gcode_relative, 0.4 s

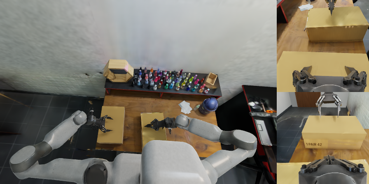R 312 -5 163, -7 82 -56, 100 9 1, 0. L 309 261 157, 7 -70 -71, -100 -8 -1, 89. Camera 66 54 1296, 44 1 -90, 6 -100 2

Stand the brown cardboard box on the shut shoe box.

T1 G91 G1 X-11.2 Y-110.3 Z3.0 A-0.1 B0.2 C1.3 S0.0
T2 G91 G1 X-17.5 Y-108.2 Z3.9 A0.0 B0.1 C0.9 S89.4
